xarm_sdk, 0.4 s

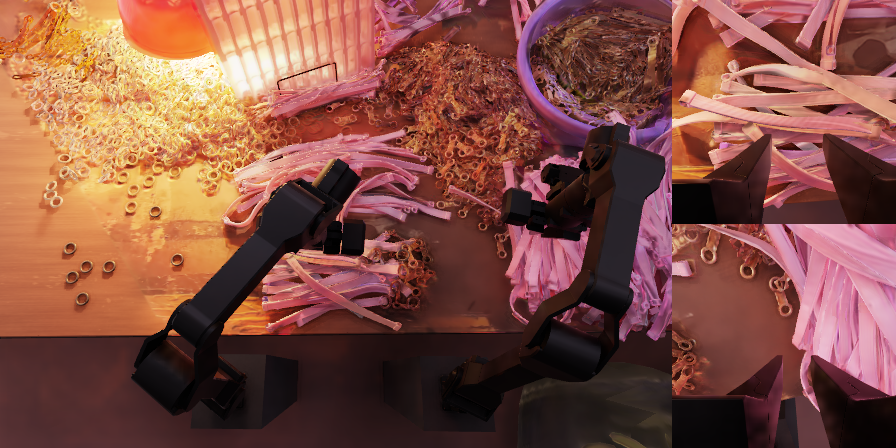R 289 -363 163, -4 1 -100, -25 -97 0, 18. L 272 60 148, 16 1 -99, -7 -100 -2, 33. Camera 45 11 879, 34 1 -94, 1 -100 0
right.set_servo_cartesian([288.7, -363.3, 162.9, -179.9, 2.1, -14.3])
right.set_gripper_position(177)
left.set_servo_cartesian([271.9, 60.2, 148.5, -179.0, -9.2, -4.1])
left.set_gripper_position(327)

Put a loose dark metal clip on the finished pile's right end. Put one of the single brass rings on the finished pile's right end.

right.set_servo_cartesian([288.7, -363.3, 163.1, -179.9, 2.1, -14.3])
right.set_gripper_position(197)
left.set_servo_cartesian([269.3, 185.0, 165.1, -179.5, -10.3, -3.9])
left.set_gripper_position(341)
